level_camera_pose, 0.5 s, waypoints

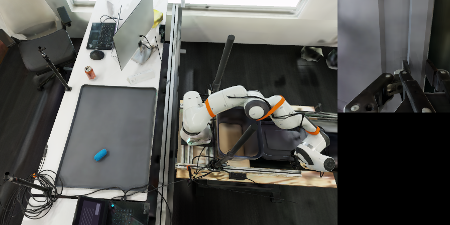R 800 1419 397, -3 94 35, -6 35 -94, 29. Camera 1481, 0 89 46, 100 0 0
R700855349497594535494535406029

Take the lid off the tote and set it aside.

R700861346502594534493534406000
